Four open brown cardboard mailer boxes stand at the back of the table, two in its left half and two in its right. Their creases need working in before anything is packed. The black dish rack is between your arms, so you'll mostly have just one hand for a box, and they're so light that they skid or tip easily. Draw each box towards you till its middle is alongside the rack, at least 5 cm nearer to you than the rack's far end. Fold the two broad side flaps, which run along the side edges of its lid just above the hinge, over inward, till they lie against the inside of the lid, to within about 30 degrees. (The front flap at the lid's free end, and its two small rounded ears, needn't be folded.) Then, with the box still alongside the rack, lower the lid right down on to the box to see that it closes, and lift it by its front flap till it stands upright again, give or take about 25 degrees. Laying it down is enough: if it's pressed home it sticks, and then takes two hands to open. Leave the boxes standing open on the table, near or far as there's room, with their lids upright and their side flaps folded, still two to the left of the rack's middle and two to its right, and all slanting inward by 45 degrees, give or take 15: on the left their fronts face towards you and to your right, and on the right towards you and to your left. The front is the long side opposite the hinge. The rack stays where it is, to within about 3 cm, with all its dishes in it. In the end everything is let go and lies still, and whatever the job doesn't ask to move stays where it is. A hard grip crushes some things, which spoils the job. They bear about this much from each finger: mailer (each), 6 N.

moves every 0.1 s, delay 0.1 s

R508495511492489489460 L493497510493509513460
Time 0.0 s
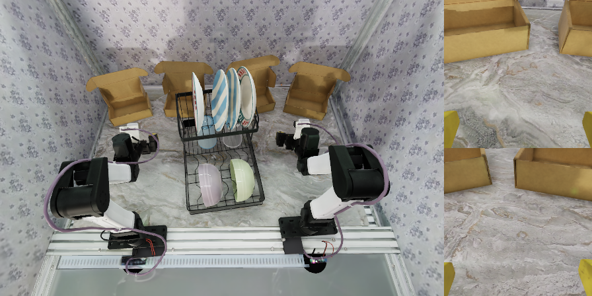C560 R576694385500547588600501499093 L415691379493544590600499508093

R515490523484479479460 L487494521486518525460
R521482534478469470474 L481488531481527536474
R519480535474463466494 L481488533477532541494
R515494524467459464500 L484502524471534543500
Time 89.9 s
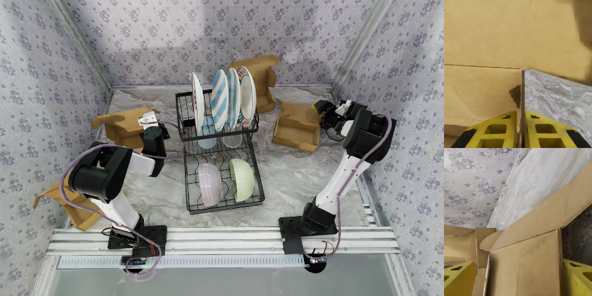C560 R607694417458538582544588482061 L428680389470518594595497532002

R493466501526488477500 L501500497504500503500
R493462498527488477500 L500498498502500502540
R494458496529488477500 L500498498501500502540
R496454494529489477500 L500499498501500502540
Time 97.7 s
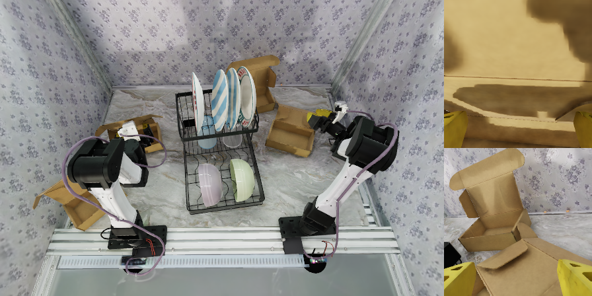C560 R595676399443506582578535551061 L408683383465510593593498536079

R507511501487504510500 L490504490495486503512
R514522502475509519500 L480508481490471507512
R519526503468512525500 L482506478488467508507
R522528502465514529500 L484503477487467509500
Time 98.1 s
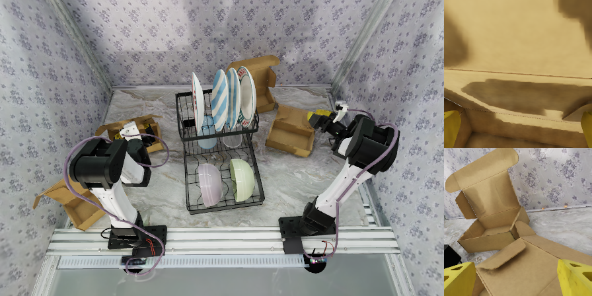C560 R596677400445510583578544545061 L407683382453511588588501547091

R522526501465514530500 L485499477486468510500
R525524500466515529500 L486499477485469511500
R524521500469514527500 L485500476483470511500
R522520501472514525500 L485502475482471511500
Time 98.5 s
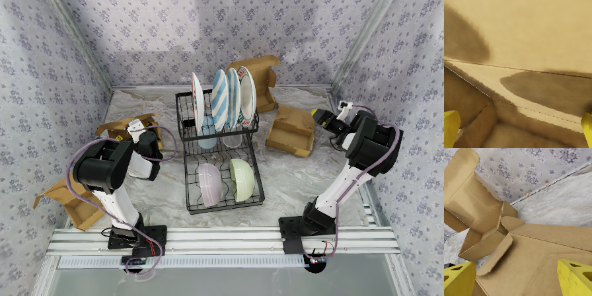C560 R602682403452523585569569520061 L406682379431513571572512568091

R516523500475513523500 L486498479485474509500
R512527500477513521500 L490494484489477507500
R509531500478512521500 L486492489495485503500
R507534501478512521500 L483493492499492500500
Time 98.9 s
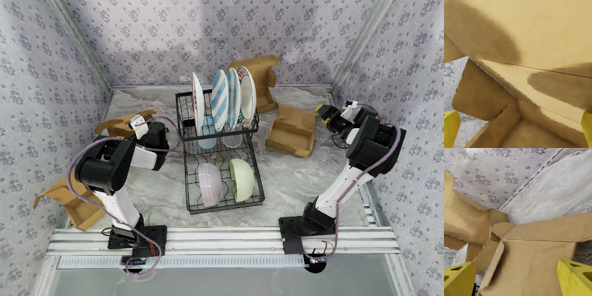C560 R607684405458533585557582497061 L405679378415513552553520582091

R504535503479510521500 L477497490499496500500
R501537504480508521500 L472497489498496500500
R493533506484504519500 L472497489499498499500
R486528508488500517500 L476499489499502499500
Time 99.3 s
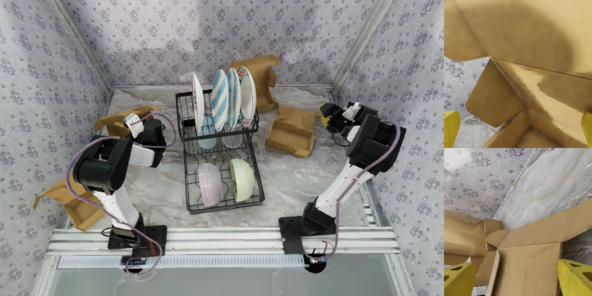C560 R609687407461537584547587483061 L399678377413512548549517585091

R482525510490498515500 L480500492499505499500
R481524510491497514500 L483500496500508498500
R481524510492496514500 L492499503504517495500
R481523509492496514500 L500499507507524492500
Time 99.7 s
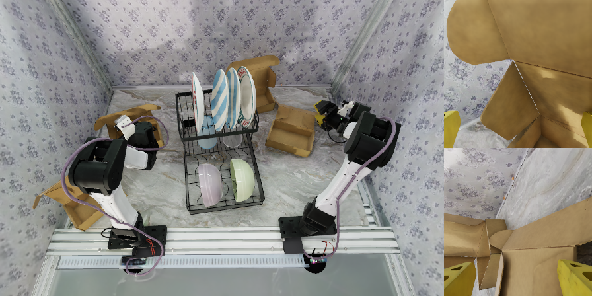C560 R605689412457538582540589480061 L393679375414513550551514585091

R484518505497494509500 L503501505508527491500
R486512502501492505500 L503501504509527491500
R487507498506490500500 L503503502507522492500
R487503498510488497500 L504502502506518493500
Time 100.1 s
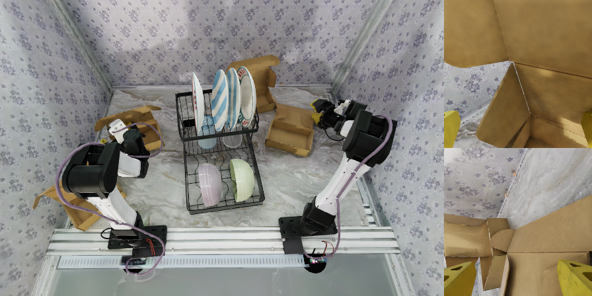C560 R602689414453536580538591481061 L391681376428515568569503573091

R487500496514486493500 L503502500505514493500
R487498494516485491500 L499504496503510494500
R487498491516484490500 L499504495502507495500
R487499489516485490500 L501503495501505497500
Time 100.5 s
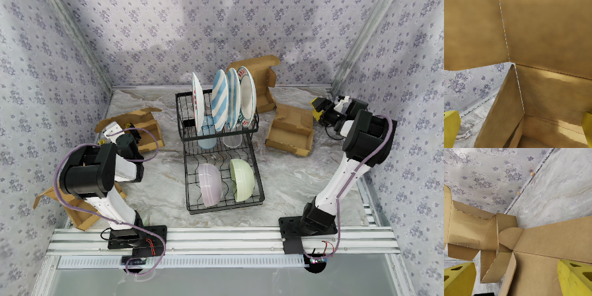C560 R600685415448529581548588499061 L390682376435516574575496566091

R488499487515486490500 L502502496500504498500
R490499485515488491500 L501502495500503498500
R490500483514489491500 L501503494499503498500
R490498482514489491500 L500503494499503499500
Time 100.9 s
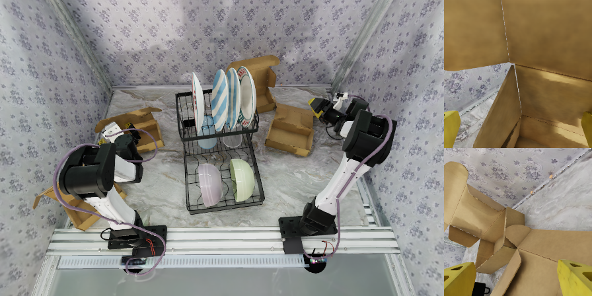C560 R598682414444524579556581515061 L391682377437515576576494565091

R492496483514490491500 L500501495
R494494483513491491500 L500498497
R496495485510493494500 L501497499
R498498487506495497500
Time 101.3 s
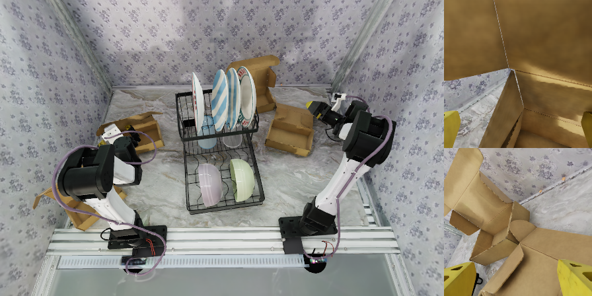C560 R596681412440519578563572530061 L391682375439517577577494563091

R499501488503496500500
R499503488501497501500
R499504488500497502500
R499504489500497502500
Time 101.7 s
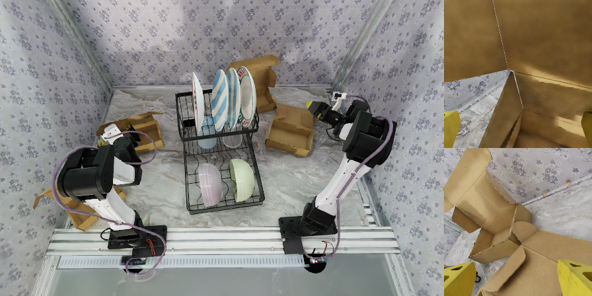C560 R596680411440518578564570533061 L391682375439517577578494563091

R499503491
R499501495
R499501497
hold
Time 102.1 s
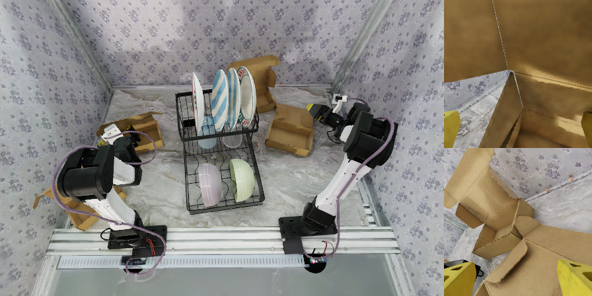C560 R596681409437517576562571535061 L391682375439517577578494563091

hold
hold
hold
R507509498491507503500 L502501504498500499489
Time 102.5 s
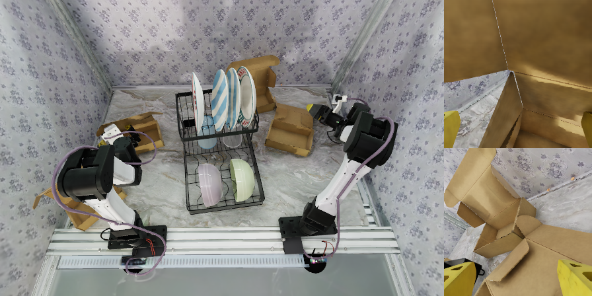C560 R595681409437517576561571535061 L391682375439517577578494563091

R514516495482514506500 L506502507497502499489
R519519493477518508500 L508499511497502499493
R522519492475520509500 L510498515497503499500
R522520492474521510500 L511495517499503499500
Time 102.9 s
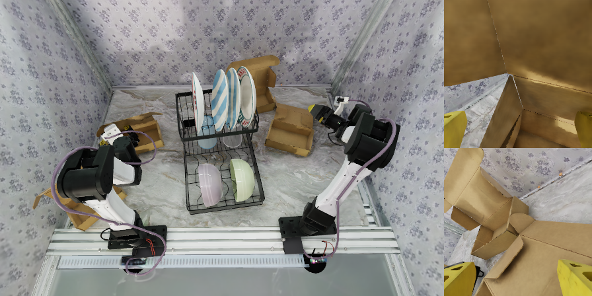C560 R598682407443523579562575523061 L391682376439517577578494563081

R521522490474521511500 L514494517
R519522491475520511500 L517496515500502500500
R517521492477518510500 L519498513501500500500
R513521495480515509500 L519501512501501500500
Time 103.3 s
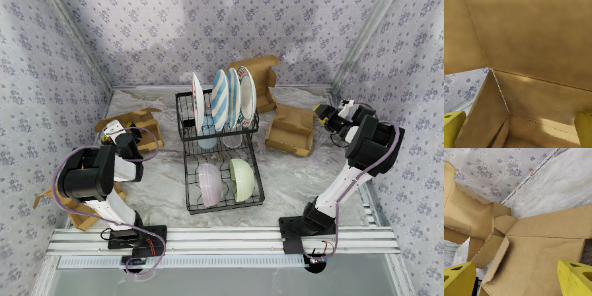C560 R604684405454534582559581500061 L395680379441515580580493560081

R509522497483512508500 L519503512501501500500
R506522499485510507500 L519503514502503500500
R504523500485509506500 L521503516503506500500
R502524501486508507500 L522501517504510502500
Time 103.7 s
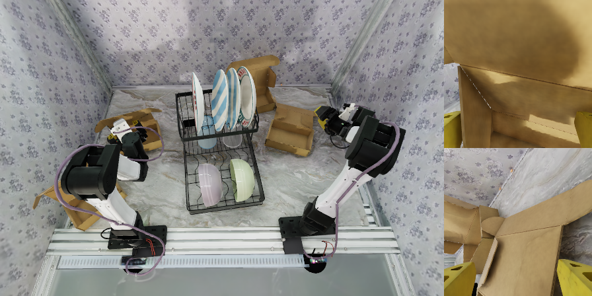C560 R605688404459541581554583485061 L400680381444514582582493557081

R501525502486508507500 L523499518505514503500
R501522503489506506500 L525501518503519505500
R500521503490505505500 L526504516501522507500
R499519503491504504500 L523509513498524508500
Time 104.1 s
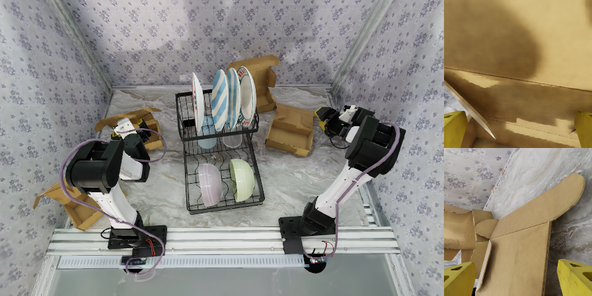C560 R606690403462545581551583478061 L405679385453509588587492548081

R499519503492503503500 L518514509495524509500
R499519503492502503500 L507516504493519510500
R498518503492502503500 L500516501493515510500
R498515503493502503500 L500515501493510508500
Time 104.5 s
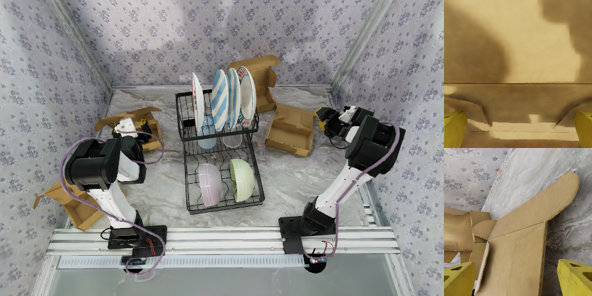C560 R607693403462547580549583474061 L406679386470507595595500530081

R499508503496502502500 L503514501494507505500
R501502502 L508513502495506503500
R502500502 L507513502496504502500
L505513501496503501500
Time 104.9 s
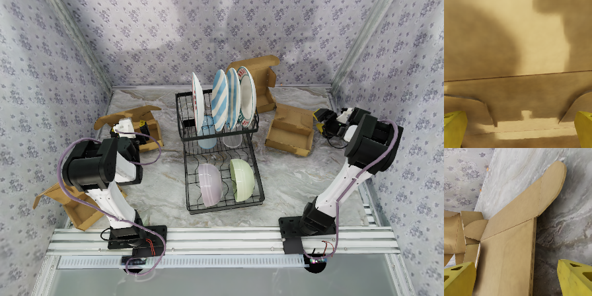C560 R606695404463550578547583470061 L405679386473507596596504527080

L504513501496502501500
L503512501496502501500
L502509501497501501500
L502505500
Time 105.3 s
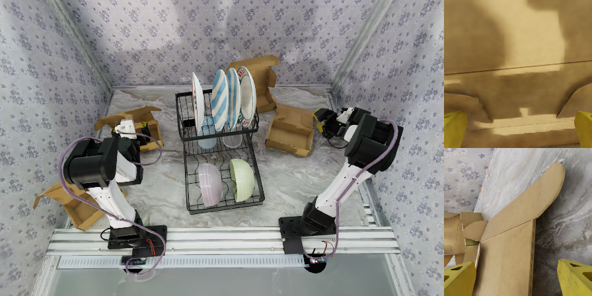C560 R606695404463550578547583469061 L406682387475510596597506524080

L501503500
hold
hold
R496498504501499501500 L497501498496497506470
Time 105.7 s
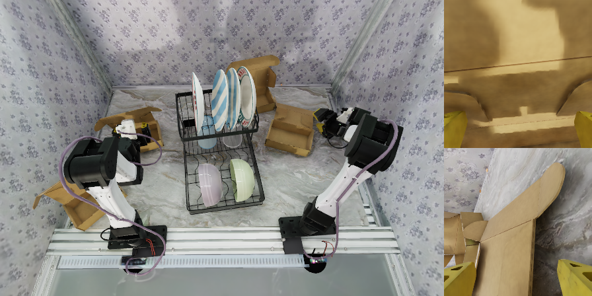C560 R606695404463550578547583469061 L406682387475510596597506524080

R493497508502499503500 L495500496493494513470
R489498512502499504500 L495497495492494518484
R486497514502499505500 L496491495492494521500
R485496514502499506500 L498485494491497527484
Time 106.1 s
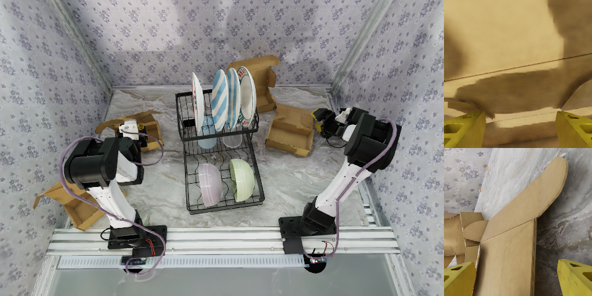C560 R604696406461549578544584468061 L406683386472513595595521525051

R486496513501499506500 L499483493489499531484
R491495510502500505500 L500483492487501537492
R495495506502500503500 L501485490484502540500
R496492506505497501500 L501488489482503543500
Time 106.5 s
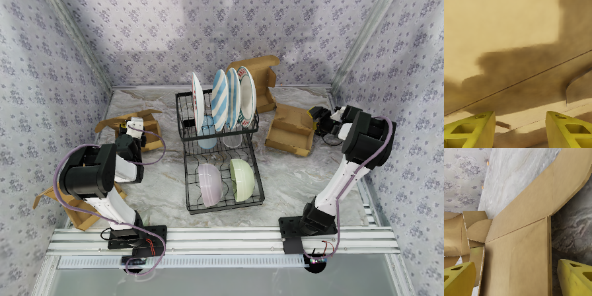C560 R601697408459549577539586467061 L407678385471513595586547520035

R495490507507494500500 L501489488481504544500
R494488509509492499500 L501489487480504545500
R494486510510490498500 L501489486480505545500
R493484509513489496500 L502487486480505545500
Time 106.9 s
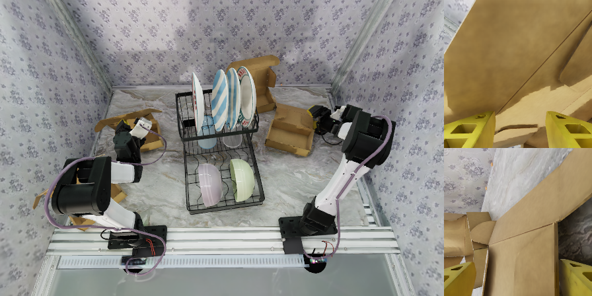C560 R600696410457546577539587470061 L408673383471515594559580506035

R493483509514488495500 L502487486480506545500
R493483508516488495500 L502487489480505538520
R493482508517487496500 L500486494482505532520
R493481506517487495500 L497481501485503522511
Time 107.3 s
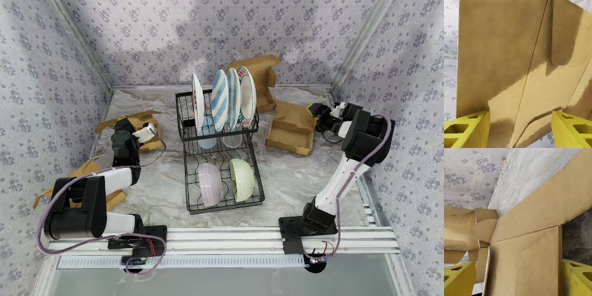C560 R599694412452541578543588480061 L410669379472521594523596486049

R494481505517488495500 L496476506488502515500
R495479502517488493500 L495476505491500509500
R495479501517488493500 L495479502493499505500
R496481500517489492500 L497485496494499502500
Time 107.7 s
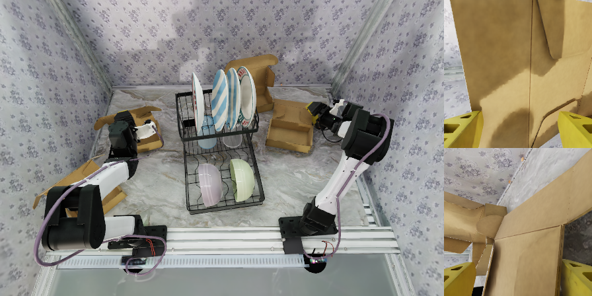C560 R598692414447534577547588493061 L410665381472528592508596473055

R497483500516490491500 L498489492494498500500
R499487499513492493500 L499490489496498499500
R500489499510494495500 L500490489498498498500
R501490499508495496500 L500492488499498498500
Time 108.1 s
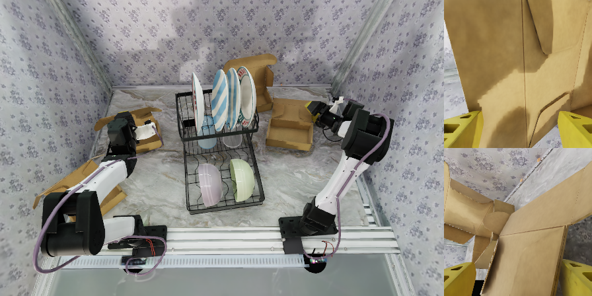C560 R597689414443530577551586505061 L410666379472535589507594466055

R501491499507496497500 L501495486500497498500
R502492499506497498500 L502500484500497498485
R502493499505497498500 L503506482499497497485
R502494499504498498500 L502512481499497497492
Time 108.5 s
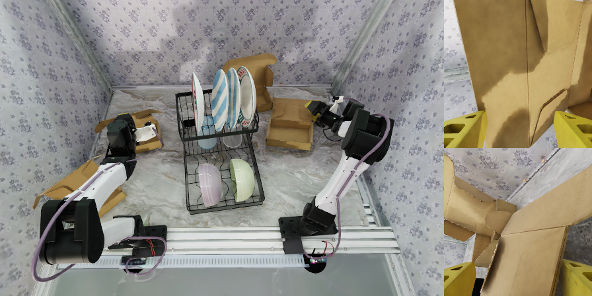C560 R596688414442528577552585508061 L411665377472535590507594465045

R502496499503498499500 L501513482501496497500
R501497500 L501514483502496497485
L501509486505496498485
L500502490508496498491
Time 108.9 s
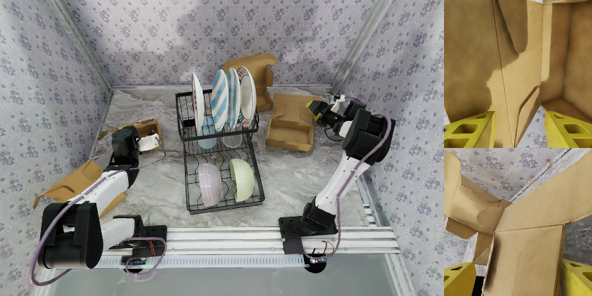C560 R597686414441526576553584512061 L413676371473542587507591459026

L500499492510496498500
R499502499 L500505492507496498500
R499502500 L501514490504496498500
R499502500 L500509494503496498489
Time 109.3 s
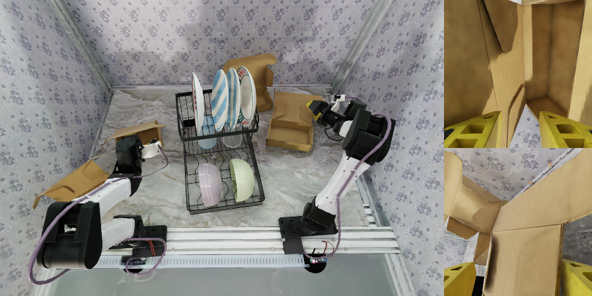C560 R597686414441526576553584512061 L414681367473541587507591460025

R499502499 L499501497504496498489
L497489502506496498494
L497488502506496498500
L497490501505496498500
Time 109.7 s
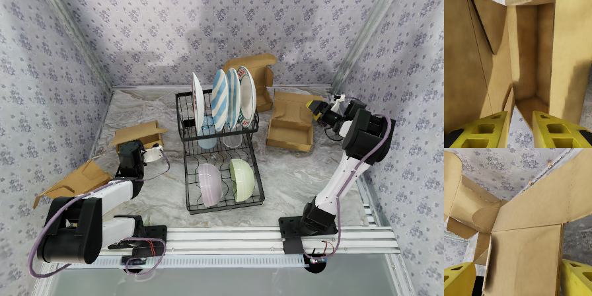C560 R597686414441526576553584512061 L414685366473542587507591458015

L497490501505496498500
L498490501505497498500
L498492501504498499500
L499494500503499499500
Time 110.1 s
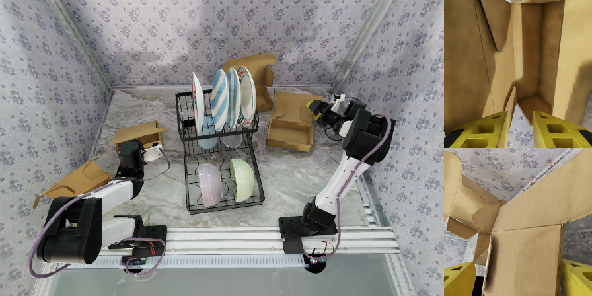C560 R597686414441526576553584512061 L414684366472540587509591461015

L499496500
L500498500
hold
hold
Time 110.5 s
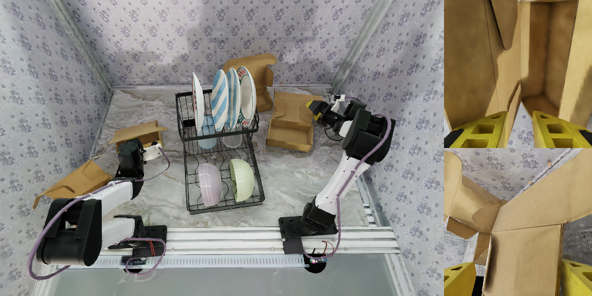C560 R597686414441526576553584512061 L414682366471538588510592463015

hold
R499495496504498498500 L499486505507500501500
R499490492509495496500 L498471511514499503500
R500487488513494494500 L498465514517499504500
R501483487515493492500 L498466515517499505500
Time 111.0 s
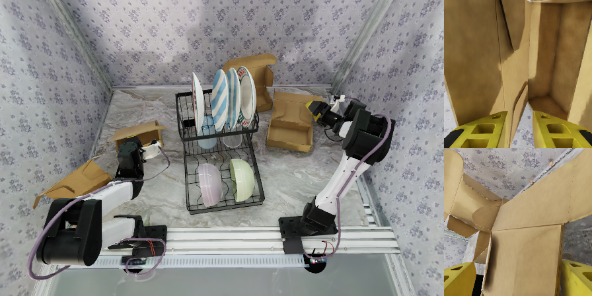C560 R597686413440524576553583516061 L413677368470529591510596473015

R502480486517493491500 L498475513513500506515
R501477487518493490500 L499482512509500506515
R500475486520493489500 L499484511507500506509
R500473486520493488500 L498485511506500505500
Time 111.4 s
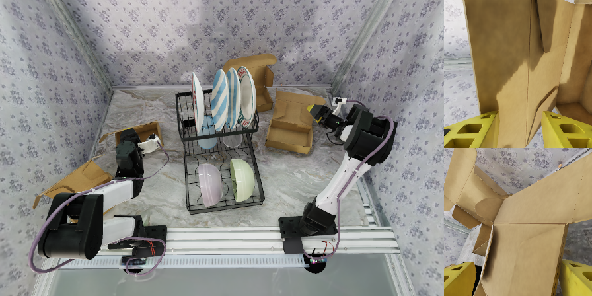C560 R597686409437520575556579526061 L413671371469518593507598483029

R500473486520493488500 L497488511504500505500
R500472486520494488500 L497489512503500505500
R500473487519495487500 L498490509500500504500
R499474487518496487500 L499489506498500504500
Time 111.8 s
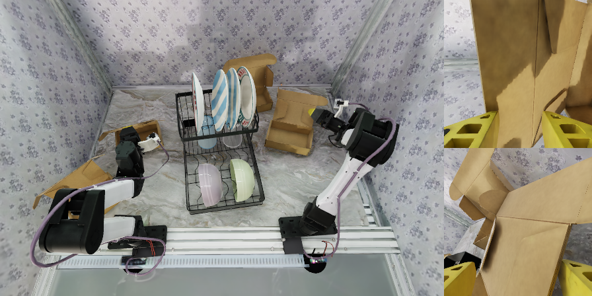C560 R598684406435514575559571538061 L413669372469514594504599486029

R499474488518496487500 L499483504499500503500
R498475488518496487500 L500478502500500503500
R499478489516497487500 L500482503500500502500
R499480488515497487500 L500488505499500502500
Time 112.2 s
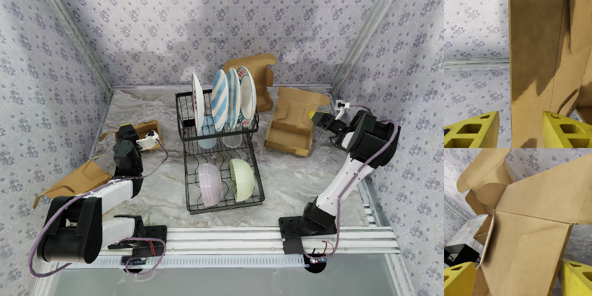C560 R597681402434510574564559549061 L413663371469510594504599490029

R499481491512498490500 L499496506498500502500
R500483494509498492500 L499497506497500502500
R500484496507499495500 L499497506498500502500
R501485497506499496500 L499497506498500502500
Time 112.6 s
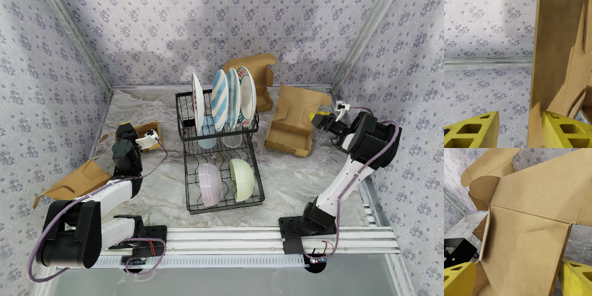C560 R597680401433509574566552553061 L413663371469510594504599490029

R501485497505500496500 L500497506498500502500
R501486498504500497500 L500497506498500502500
R501488498504500497500 L500498505498500502500
R501492499 L499501503497500502500
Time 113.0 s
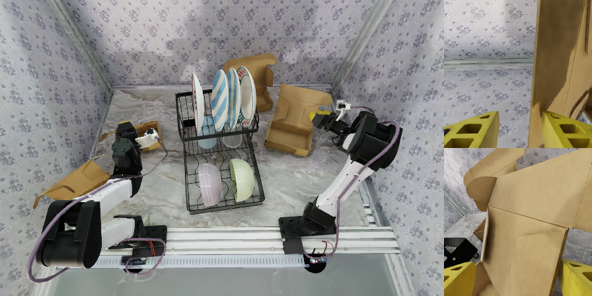C560 R597678400433508574567549555061 L413661372469510594503600491029

R501498499 L499504501497500501500
L500505500
L500503500
hold
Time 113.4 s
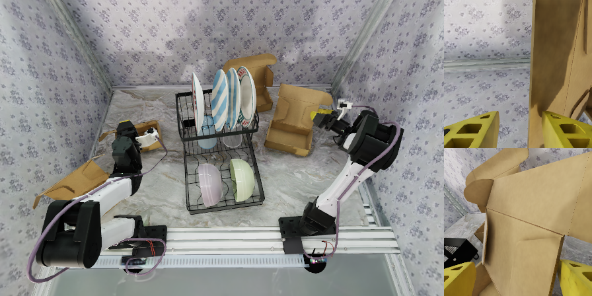C560 R597676400433508574568547556061 L413662373469512594502599488029

hold
hold
hold
R498498498503499498500 L501512498492500499510
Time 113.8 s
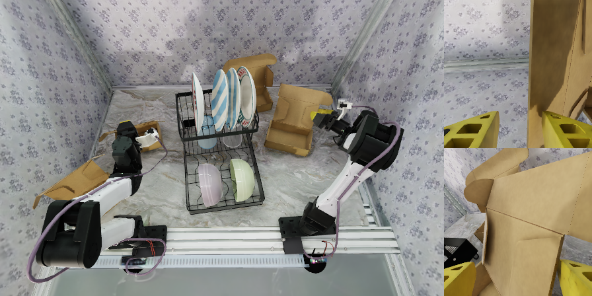C560 R597677400433508574568547556061 L413662373469512594502599488029

R496495495507498495500 L501525495484500498510
R495494493509498493500 L501525494483500497506
R494493493509497492500 L501519493485500495500
R494494493510497491500 L502512494490500494500
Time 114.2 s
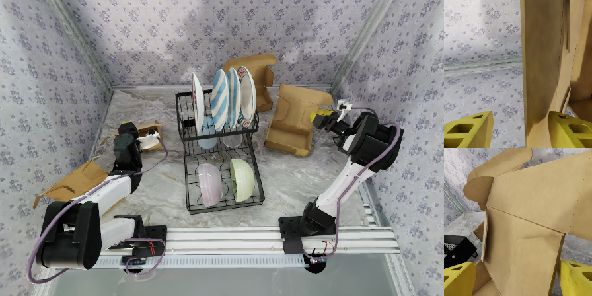C560 R596676398433507574569541559061 L413668372468526591502596473039

R494495493510498490500 L502508495493500494500
R494497493511498489500 L502510494494500494500
R494497493511499488500 L502511494495500494500
R494498493511499488500 L503508495497500494486
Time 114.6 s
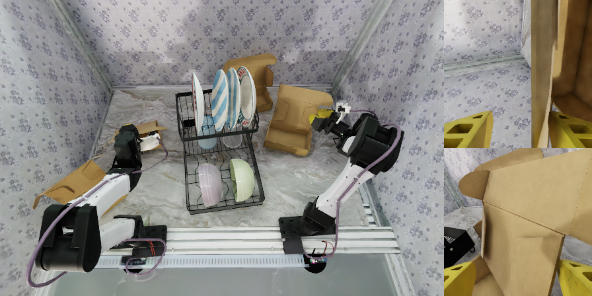C560 R595675396432506573571528564061 L413672371468535588506593465039

R494498493511499488500 L503505497499500494486
R494500494511499488500 L503505497503500495491
R494501494512499487500 L504507497505500496500
R493503494511499488500 L506521491502500496500
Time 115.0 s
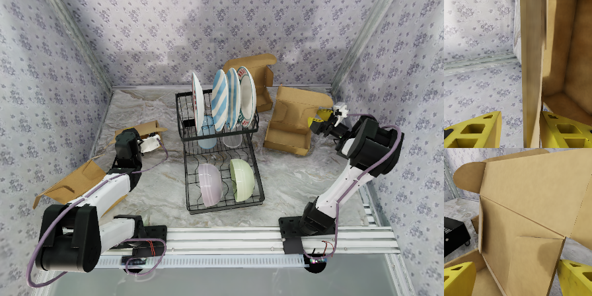C560 R593674393432505573573514567061 L413673370468537587508593464026

R493503494511499488500 L507536486498501497500
R494504494509499489500 L506531487498501497490
R494504495509499490500 L504517492501500497490
R495504495508499491500 L503502498505500497494
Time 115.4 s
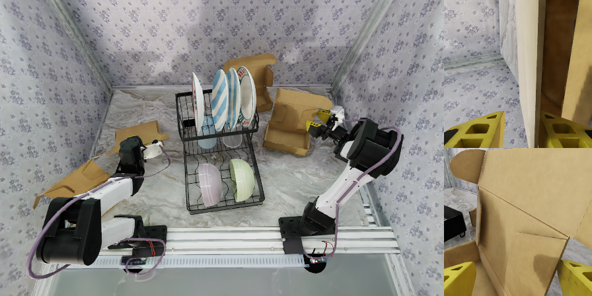C560 R592675391432505573573498568061 L413682367469542586508591459018

R495505495507499492500 L503499499505500497500
R496505495506499493500 L503501497503500498500
R496505495506499493500 L503503496503500498500
R497503497505499495500 L503502497
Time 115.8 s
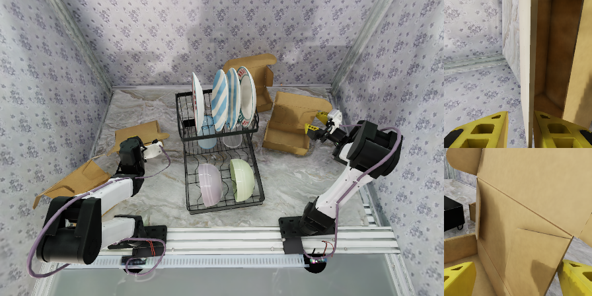C560 R590676389432505573572487568061 L414682367470540587509592461015

R498502498503499497500 L501501498
hold
hold
hold
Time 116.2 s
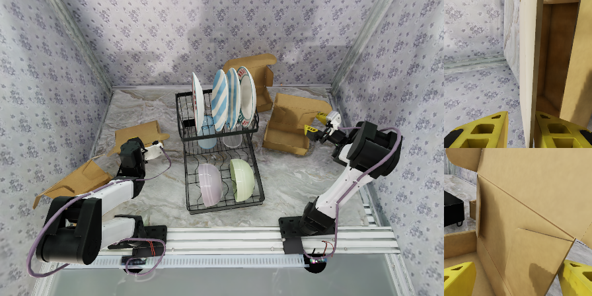C560 R590676388432505573571482568061 L414682367470538588511593464015

hold
L500502499
hold
hold
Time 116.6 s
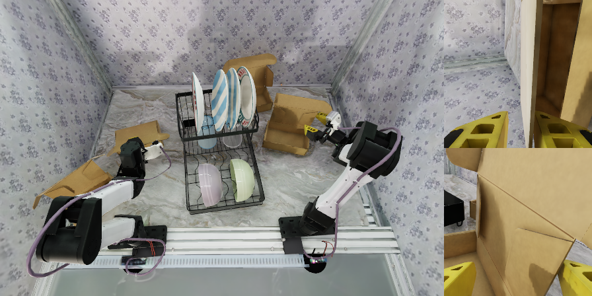C560 R590676388432505573571482568061 L414682367470538588511593464015

hold
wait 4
L499501500499500500495
L499501500499500500495
L499501500499500500495
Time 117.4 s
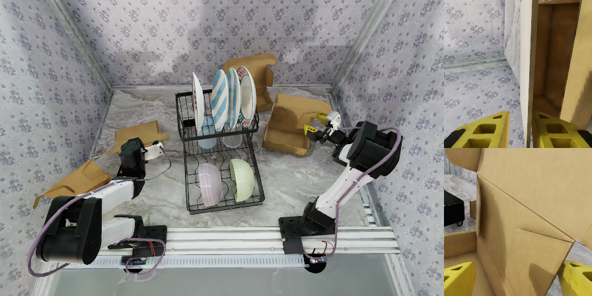C560 R590676388431505573571482568061 L414682367470538588511593464011

L499501500499500500495
L500501500499500500495
L500501500499500500495
hold
